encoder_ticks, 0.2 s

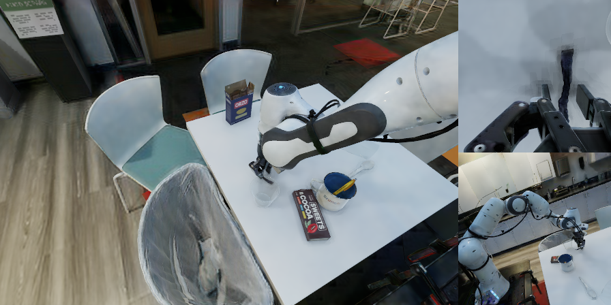R joints 25 57 -5 -86 6 141 6, 648 241 19, -2 -2 -100, -17 99 -2, 35. Camera 294 569 662, 58 -30 -76, -44 -90 2
2333,2697,1989,1072,2117,3656,2122,35

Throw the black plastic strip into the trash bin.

2327,2707,1996,1074,2121,3678,2111,35
